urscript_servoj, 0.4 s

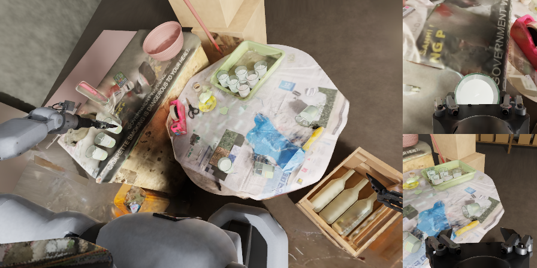R joints -130 50 108 121 51 -36 -54, 299 -458 307, 76 29 -58, 35 -94 0, 90. L joints 84 38 -4 -76 -103 24 37, 460 623 251, 36 -7 -93, -19 -98 0, 68. Camera 151 -217 868, 36 40 -84, 17 -91 -37
servoj([-2.2720, 0.8802, 1.8862, 2.1159, 0.8835, -0.6253, -0.9428]) # right
rq_move(0) # right
servoj([1.4717, 0.6717, -0.0705, -1.3269, -1.7966, 0.4131, 0.6524]) # left
rq_move(62) # left

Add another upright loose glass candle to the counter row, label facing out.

servoj([1.5070, 0.6782, -0.0626, -1.3338, -1.8257, 0.3873, 0.6369]) # left
rq_move(0) # left
